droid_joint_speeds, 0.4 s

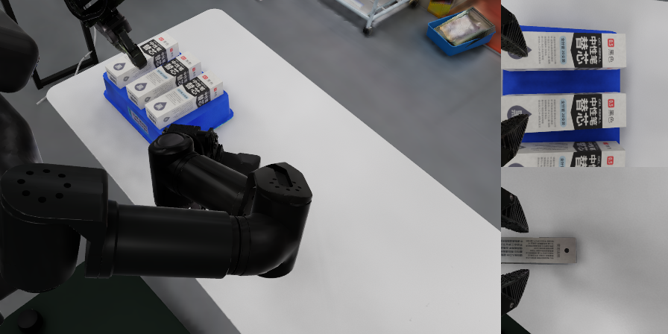R joints -74 -35 108 -125 -162 -61 -70, 330 -96 44, 4 -7 -100, -82 -57 1, 45. L joints -59 65 -57 -100 138 60 68, 447 300 157, 26 -1 -97, -4 -100 0, 69. Camera -43 -610 1064, 42 43 -80, 72 -69 1

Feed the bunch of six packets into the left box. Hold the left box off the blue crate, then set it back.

[0.18, -0.26, -0.30, 0.09, 0.01, 0.42, -0.05, 0.51, 0.02, 0.12, 0.07, 0.19, -0.25, 0.22, -0.36, 0.26]
